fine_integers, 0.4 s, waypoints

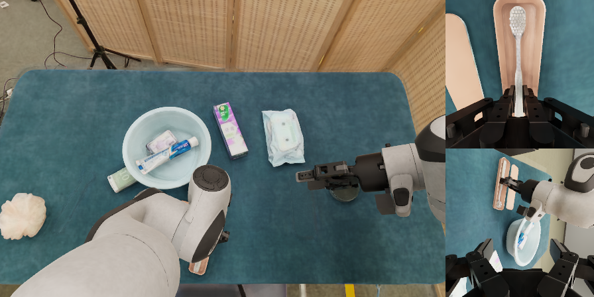R 403 -215 252, -3 84 -54, -2 54 84, 76. L 283 16 28, -29 7 -95, -23 -97 0, 9. Camera 234 -28 862, 36 0 -93, 4 -100 1
40334,-21471,25169,568,-27416,-14973,7568,28302,1605,2836,-30523,3564,4690,949

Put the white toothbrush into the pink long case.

40309,-21406,25252,600,-27407,-14947,7630,28558,1467,3037,-30547,3577,4677,19
